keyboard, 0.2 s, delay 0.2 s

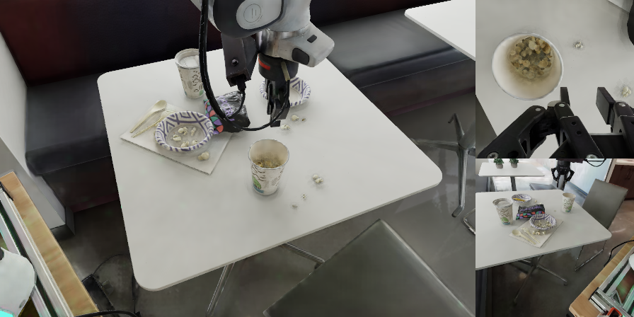R 79 472 532, 2 100 2, -10 -2 100, 35. Camera 637, 0 75 66, 100 0 0

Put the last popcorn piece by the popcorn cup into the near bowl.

> d27 f36 s13 e3 x1
